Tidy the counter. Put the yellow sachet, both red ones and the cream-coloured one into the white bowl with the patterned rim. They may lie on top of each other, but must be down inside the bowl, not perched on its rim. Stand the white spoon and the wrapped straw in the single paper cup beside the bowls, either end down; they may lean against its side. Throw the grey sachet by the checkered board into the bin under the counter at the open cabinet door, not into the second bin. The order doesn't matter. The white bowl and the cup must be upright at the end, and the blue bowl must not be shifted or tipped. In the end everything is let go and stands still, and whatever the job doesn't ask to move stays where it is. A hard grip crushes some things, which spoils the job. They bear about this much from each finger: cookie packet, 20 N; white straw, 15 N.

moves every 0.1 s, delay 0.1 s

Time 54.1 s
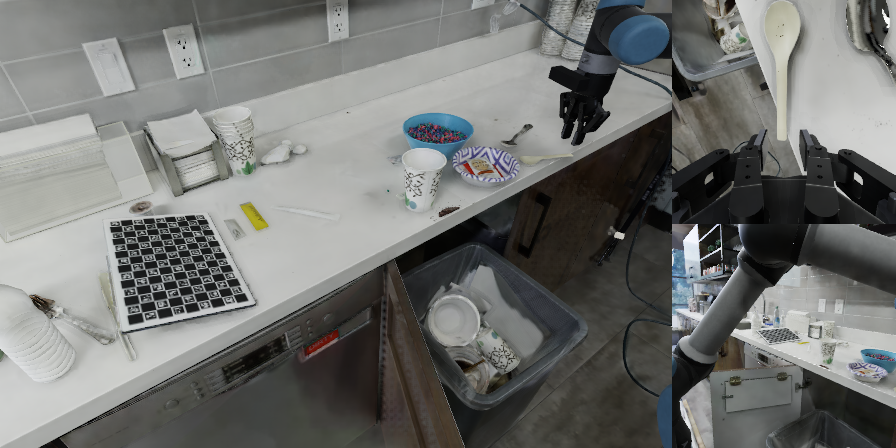C541 R641622461500600500479500598027

R500524498
R499521499
R499518499
R499513499
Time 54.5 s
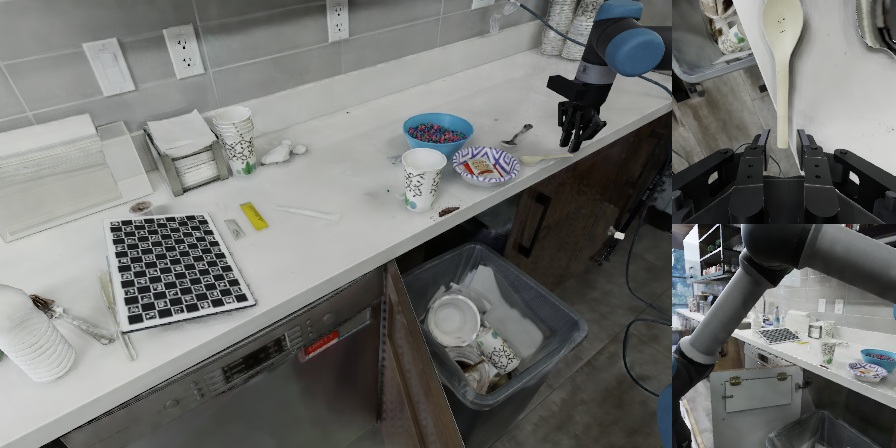C541 R641627461500600500480500598024

R499510499
R499507499
R500506499
R499505499
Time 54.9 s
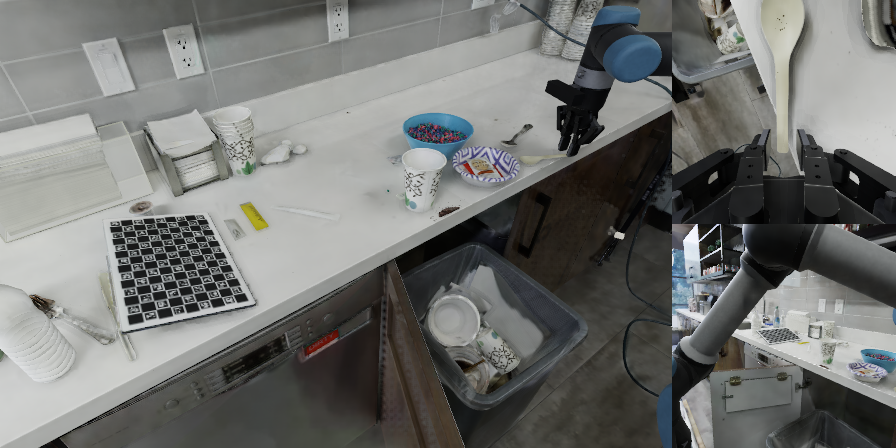C541 R641629461500600500480500598024

R499504499
R499504499
R499503499
R500502499500500500480
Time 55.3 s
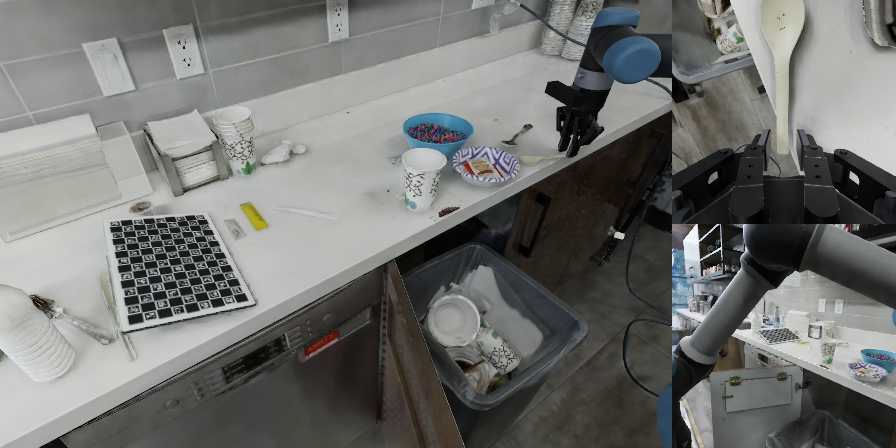C541 R641630461500600500480500598024

R500502499500500500480
R500501499500500500480
hold
R500499500500500500493
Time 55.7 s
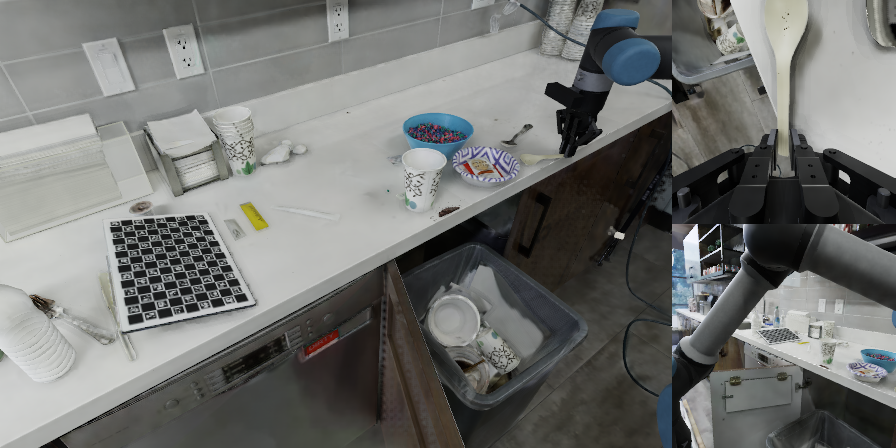C541 R641631461500600500480500598007

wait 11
R500498500
R500497500
R500491500
R500485500
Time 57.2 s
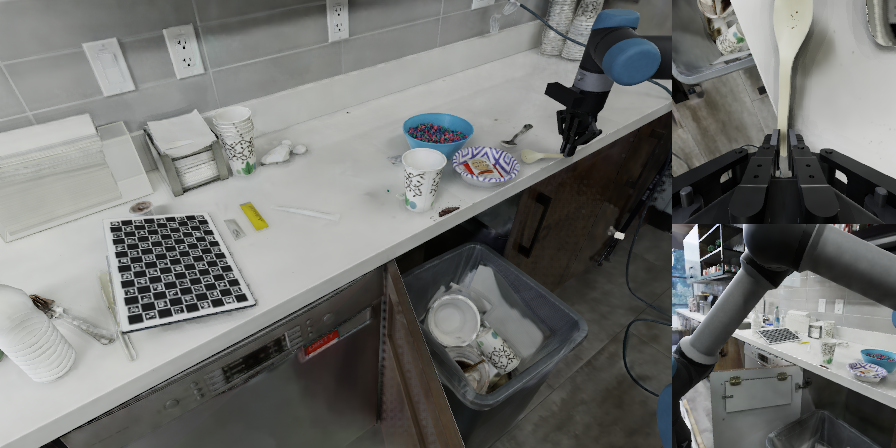C541 R641631461500600500480500598007

R500479500
R500474501
R500471501
R500473502
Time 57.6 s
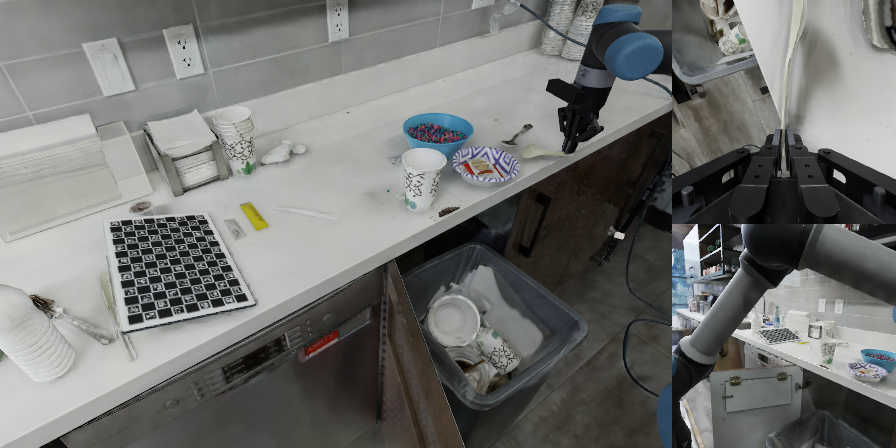C541 R641628460499600499480501598005

R500472502
R500471502
R500470501
R500469501
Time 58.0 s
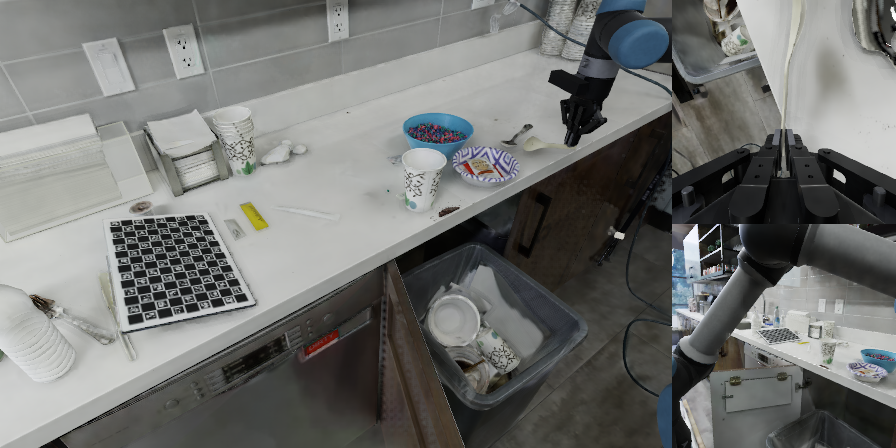C541 R641623460499600499480501598005

R500468501
R500471501
R500477502
R500482502
